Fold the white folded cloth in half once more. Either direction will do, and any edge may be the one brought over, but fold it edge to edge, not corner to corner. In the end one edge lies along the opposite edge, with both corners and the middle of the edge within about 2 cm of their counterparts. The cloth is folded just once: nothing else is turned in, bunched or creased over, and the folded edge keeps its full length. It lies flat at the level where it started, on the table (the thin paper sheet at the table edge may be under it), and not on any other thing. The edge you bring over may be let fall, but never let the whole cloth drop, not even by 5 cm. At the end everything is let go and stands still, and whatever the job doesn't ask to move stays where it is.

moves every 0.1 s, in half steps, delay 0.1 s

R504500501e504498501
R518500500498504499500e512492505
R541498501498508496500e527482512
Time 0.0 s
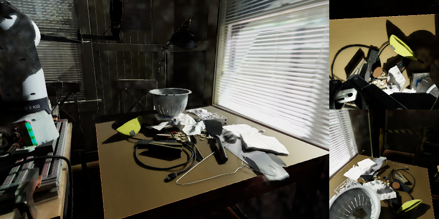C516 R458486417484596523471474592088e355415364

R571498502497512495500e547470518
R601498501494518492500e569458529
R631498500491522492500e593446538
R657504496489526491500e616440548
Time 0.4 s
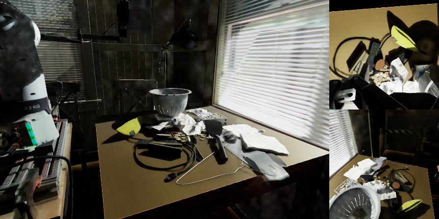C516 R470486418492597523477476594088e363411367

R681512495488528490500e639440559
R701522493485530487500e658444567
R719536490483532486500e674452572
R732548488482532485500e689464580
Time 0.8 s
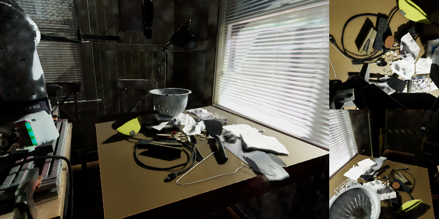C516 R493488418502598520488481597088e378405373

R743564487480532483500e701480584
R750578485479532482500e710500589
R753594484480530481500e714520590
R750610485480528478500e715542589
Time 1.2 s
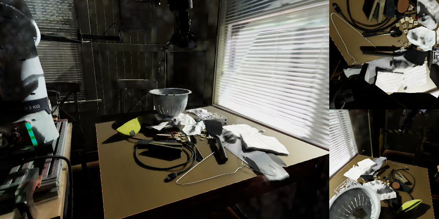C516 R530500416516598510503490599088e407404385

R743626487481524476500e712564586
R733638489481522473500e704586584
R721646491481518473500e693604581
R704654496482514472500e679622576
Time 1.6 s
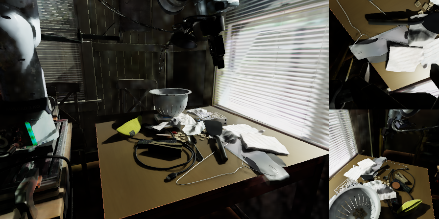C516 R561521414530595500512496599088e433414396

R686658502485510472500e663636571
R668662505486508473500e646646562
R647660508488504474500e629652555
R629656511491502474500e611654548
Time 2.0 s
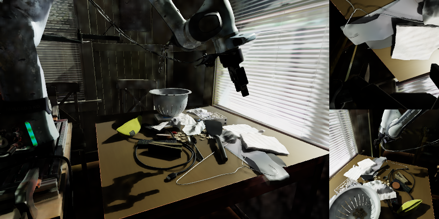C516 R579543414540592494516500599088e452429403

R609648513492500475500e593650541
R591638516494498476500e577644533
R574624517495496481500e561634527
R561608517497494482500e547620521
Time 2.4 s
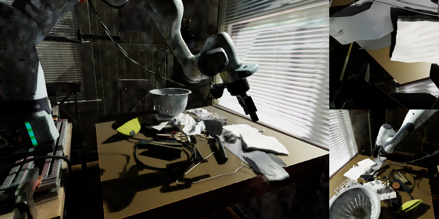C516 R590566416548587493515500599088e464448408

R550588515497496485500e536602517
R541564513499496486500e525582511
R534538510498498490500e516558508
R529516506498498493500e509536505
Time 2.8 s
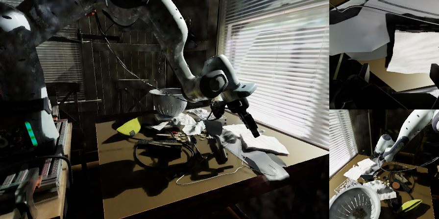C516 R593579418553585494512499599088e468460410

R523500504498500493500
R520492501
R516492500
R513494500
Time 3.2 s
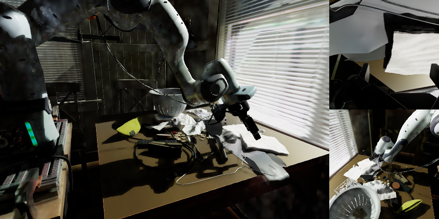C516 R595579419554584494512500599088e469462411

R513496500
R510498501
R507500501
R504500501
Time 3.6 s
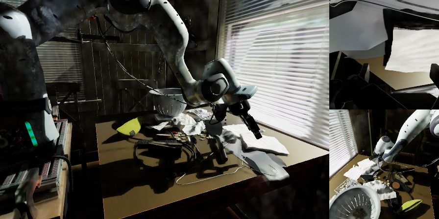C516 R596579419555583493513500599088e469463411

hold
hold
hold
hold
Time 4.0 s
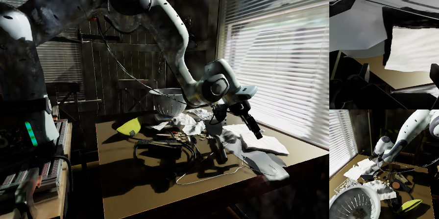C516 R597579419556583493513500599088e469464411

hold
R511510491499504502460
R518516484499506502460
R527524481500508503461
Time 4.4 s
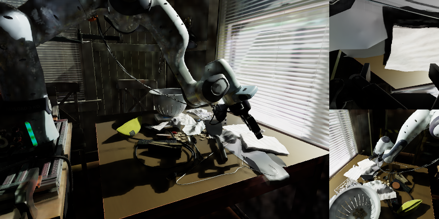C516 R597579418556583492513500599076e470465411

R521522484500506503470
R520522485500506503480
R520518485500508503489
R520518485502508504500
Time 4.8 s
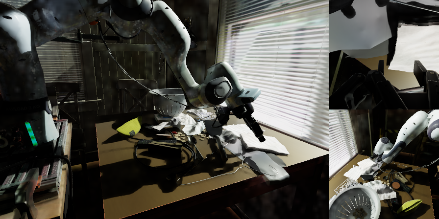C516 R600582416556582491515501599046e471469410

R519516487502508504500
R519516487502508504500
R517516486502508504500
R516516487502506504500
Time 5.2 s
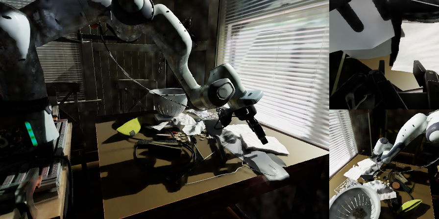C516 R602583415556582489518501598046e471472410

R511512491502506504500
R506510492503504503500
R504506495
R502504494
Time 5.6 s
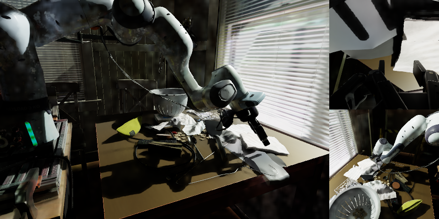C516 R603584414556582489519501598046e472474409

R502504494
R502504494
R501504496
hold
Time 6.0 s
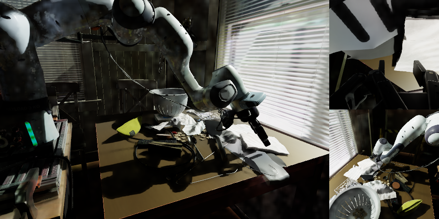C516 R604585413555583488520500598046e472474409

hold
R497502503
hold
hold
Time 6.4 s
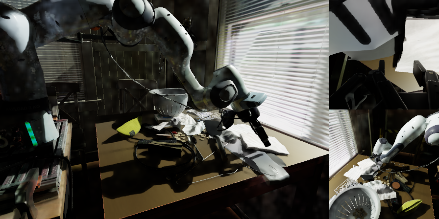C516 R604585414554583489520500598046e472474409

hold
R500504500
R500510500
R500512500
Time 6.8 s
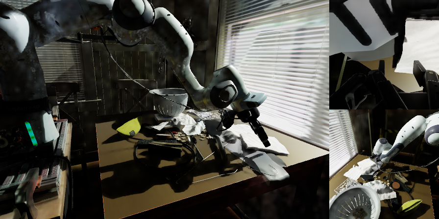C516 R604586414554583489520500598046e472475409

R500516500
R500518500
R502516501
R503516500
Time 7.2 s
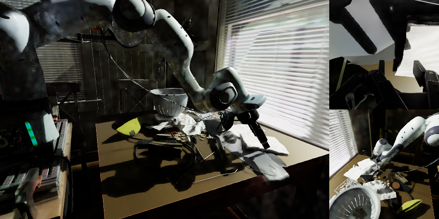C516 R603588414554584489520500598046e472476409

R504518501
R504516501
R504518501
R504518501
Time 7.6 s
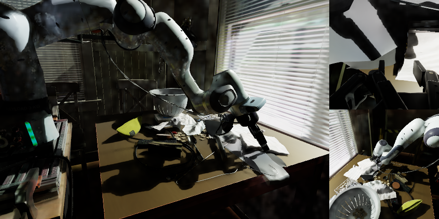C516 R603591414554584489520500598046e473479409

R504516501
R504516501
R504518501
R504516501
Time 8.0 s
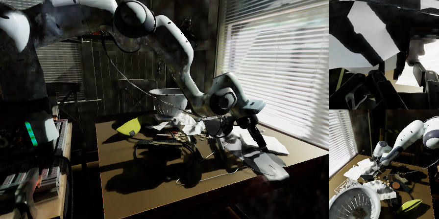C516 R603593413553584489519501598046e473480408

R504518501
R504520501
R502520501
R502522501
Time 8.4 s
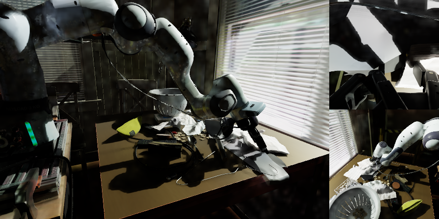C516 R604594414554584489519500598046e473483408

R500526500
R500526500
R497532500
R500500500500500500500
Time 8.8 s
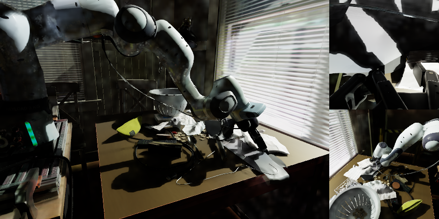C516 R604595414554583489519500598046e473484408

R500500500
hold
R496502499
R496494499
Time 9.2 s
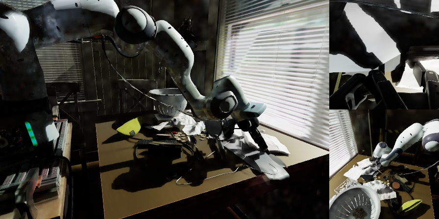C516 R605594414555583490519500598046e473484408

R496486499
R496486499499500502460
R493488499499500502460
R493490499499500502460
